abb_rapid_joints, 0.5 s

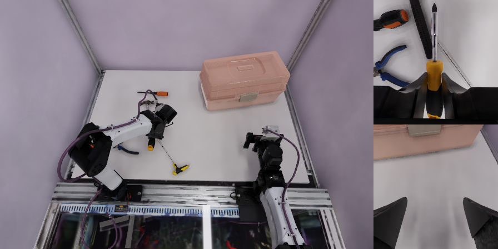R joints 0 15 0 3 3 -1, 249 -314 114, 98 -6 -18, -5 -100 3, 92. L joints -39 91 56 -41 -27 -26, 268 175 75, 49 22 -85, -8 -95 -29, 24. Camera -205 -8 944, 52 2 -85, 3 -100 -1
T_ROB_R: MoveAbsJ [0.2,14.9,0.4,3.4,3.4,-0.8], vmax, fine, tool0;
T_ROB_R: g_MoveTo 91.6;
T_ROB_L: MoveAbsJ [-39.2,90.6,56.3,-40.6,-26.7,-26.0], vmax, fine, tool0;
T_ROB_L: g_MoveTo 23.8;

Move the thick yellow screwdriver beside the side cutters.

T_ROB_L: MoveAbsJ [-39.7,76.2,39.2,-43.0,-30.4,-36.0], vmax, fine, tool0;
T_ROB_L: g_MoveTo 0.0;
